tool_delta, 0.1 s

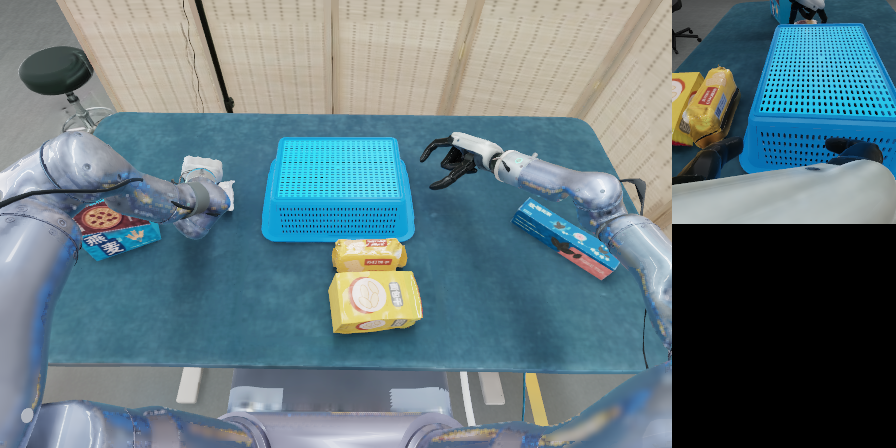R 195 571 536, -86 50 -12, -10 6 99, 73, tips -7 85 130, -16 145 142, -21 81 86, -34 82 69, -52 82 66. L -288 677 553, -5 100 -3, -16 3 99, 65, tips -6 84 129, 8 138 145, 16 75 90, 28 82 72, 46 81 66. Camera 704, 0 82 58, 100 0 0

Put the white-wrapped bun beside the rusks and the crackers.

R500500500500500500507t500500500i500499500 L501500470500500500496t500499501
